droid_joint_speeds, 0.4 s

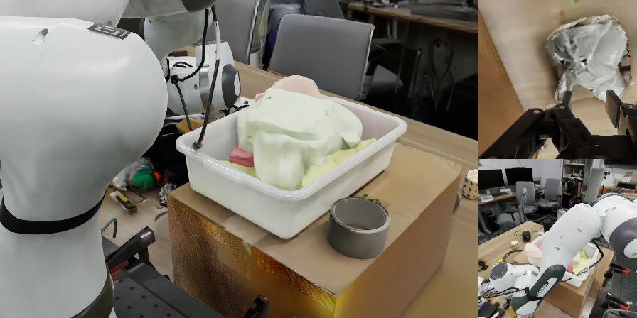R joints 34 68 -6 -77 -6 143 54, 616 322 100, 5 -13 -99, 28 95 -11, 36. Camera -128 -355 727, 65 58 -49, 66 -75 0

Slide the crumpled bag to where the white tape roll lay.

[-0.05, 0.28, 0.02, 0.29, 0.00, 0.00, -0.02, 0.58]
